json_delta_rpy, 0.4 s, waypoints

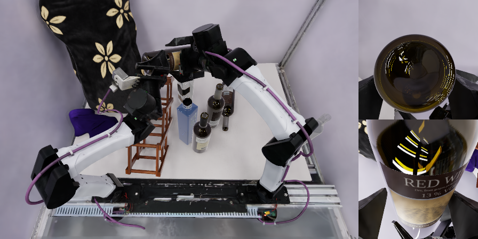R 385 57 397, 69 52 -51, -56 -7 -83, 84. L 365 103 407, 96 15 23, -16 -38 91, 74. Camera -112 13 853, 49 3 -87, 1 -100 -3

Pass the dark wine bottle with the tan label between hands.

{"right": {"position": {"x": -27.5, "y": -22.3, "z": 4.3}, "rotation": {"roll": -2.5, "pitch": 1.8, "yaw": 0.1}, "grip": 1.00}, "left": {"position": {"x": -8.7, "y": 3.9, "z": 30.8}, "rotation": {"roll": -5.5, "pitch": -5.5, "yaw": -1.2}, "grip": 0.40}}
